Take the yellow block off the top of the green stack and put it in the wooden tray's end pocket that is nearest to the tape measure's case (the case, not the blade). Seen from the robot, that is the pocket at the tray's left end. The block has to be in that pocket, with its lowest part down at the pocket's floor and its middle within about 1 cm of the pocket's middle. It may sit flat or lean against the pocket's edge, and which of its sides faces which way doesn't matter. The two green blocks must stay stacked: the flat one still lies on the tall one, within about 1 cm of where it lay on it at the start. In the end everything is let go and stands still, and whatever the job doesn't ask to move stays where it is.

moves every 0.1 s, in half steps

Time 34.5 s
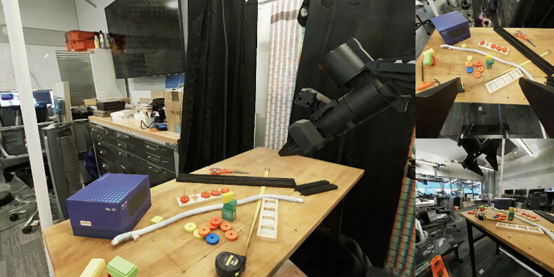C514 R542545372447566554572500570085

R492506510498502500500
R472520533496508498500
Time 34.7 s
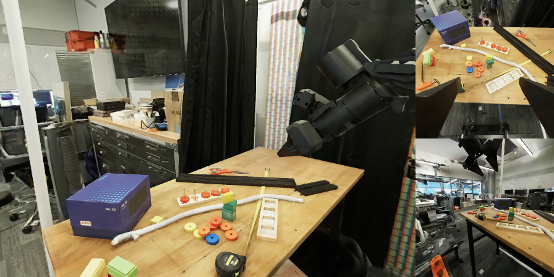C514 R541546373448566553572501569085

R447544565494514498500
R423568588492522496500
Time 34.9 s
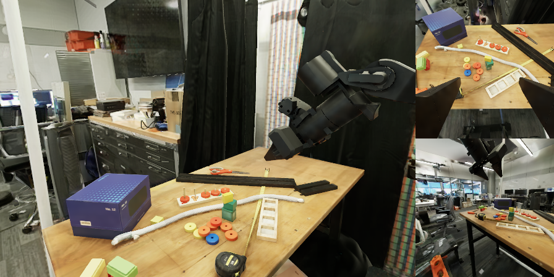C514 R535551380452569555576501565085

R411592600490526496500
R407610599490526496500
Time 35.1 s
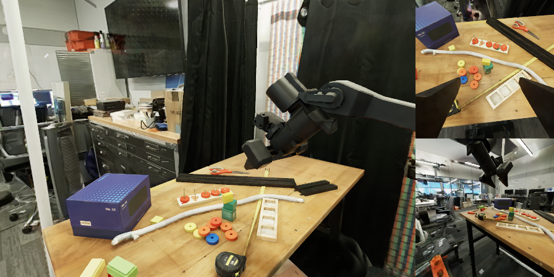C514 R525562390459572556581502558085

R415618592492526496500
R426614574494524496500
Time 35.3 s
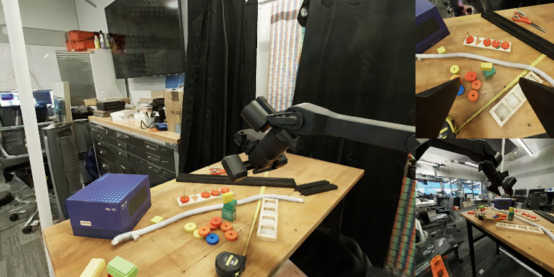C514 R517575399465574557586501551085

R443594553496518496500
R466558532498512498500
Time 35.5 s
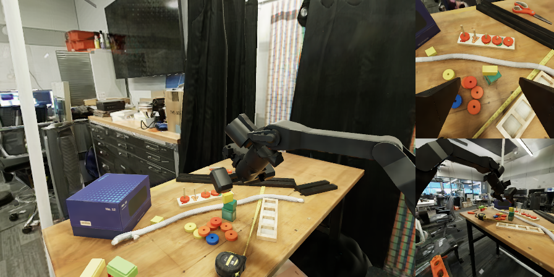C514 R512584403470576558589501546085

R487524513
R498500504
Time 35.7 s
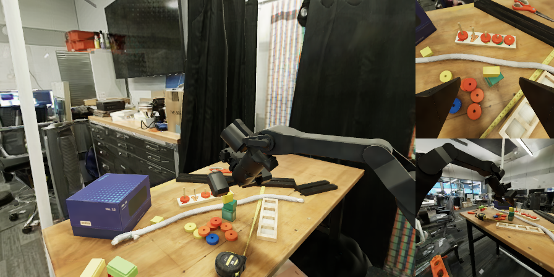C514 R511586404471576558590500544085

hold
R500496500
hold
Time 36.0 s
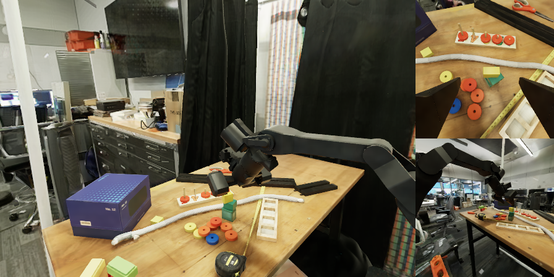C514 R511586404471576558590500544085

hold
R502496502
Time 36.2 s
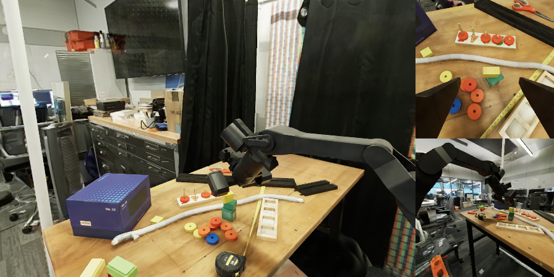C514 R511586404471576559590500544085

hold
hold
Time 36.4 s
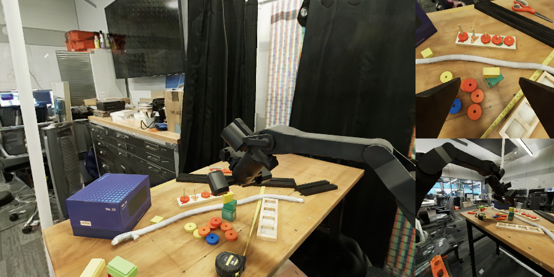C514 R511586404471575559590501544085

hold
hold
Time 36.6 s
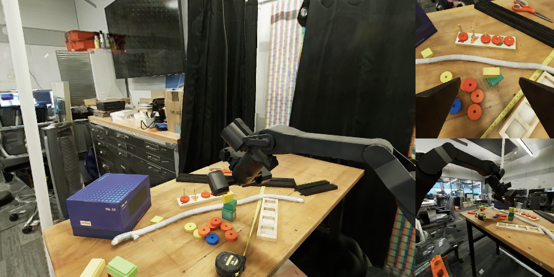C514 R511586404471575559590500544085

R500510508500498500470
R499516516500498500470
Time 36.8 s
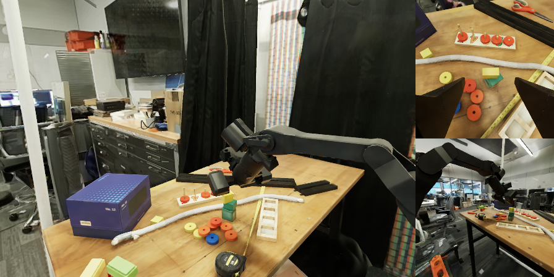C514 R512586405471575559590501544062

R499518516498500500483
R497516516500500500505
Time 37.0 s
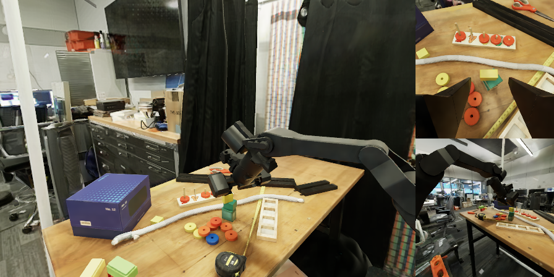C514 R511588407471576559590501544056

R493520516
R491522518
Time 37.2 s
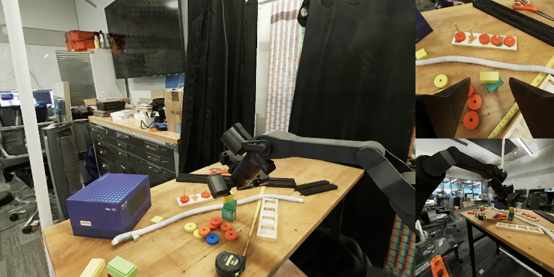C514 R511590408470575559590501544056

R491524518
R491520518
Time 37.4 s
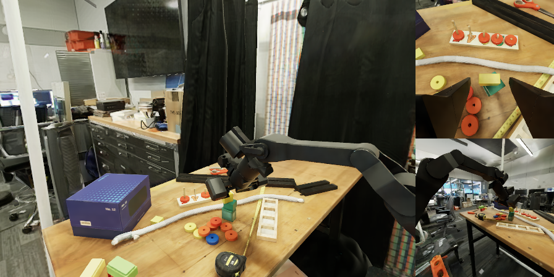C514 R510593410471576559590501544056

R495512512
R496508508
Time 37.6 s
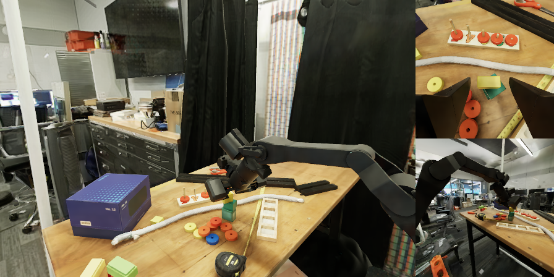C514 R510594411471576559590501544056

R496506508
R496504504500498500468
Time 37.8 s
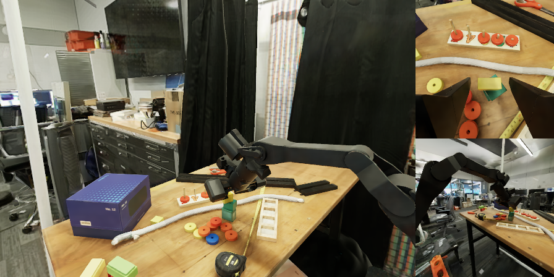C514 R509594412471576559590501544049

R498504500498498500468
R500500500500498500481
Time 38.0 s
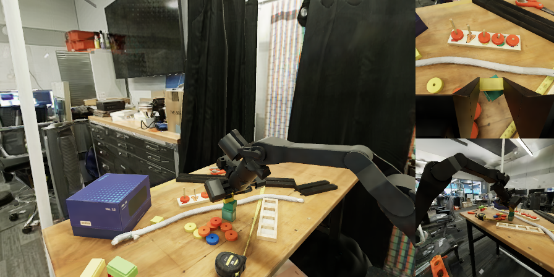C514 R509595412470576558589501545028

hold
hold
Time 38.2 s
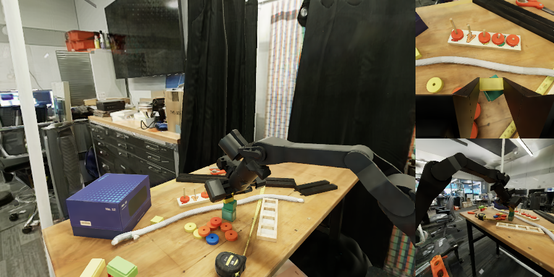C514 R509595412470576558589501545028

R500500500500500500495
R500488498500500500505
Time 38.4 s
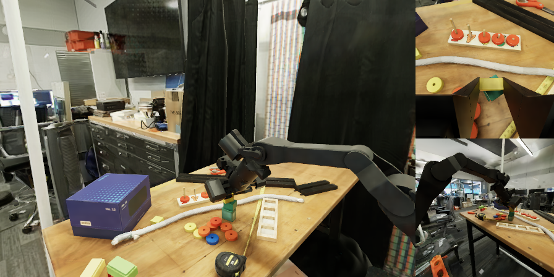C514 R509594412470576558589501545028

R502478498
R510466493
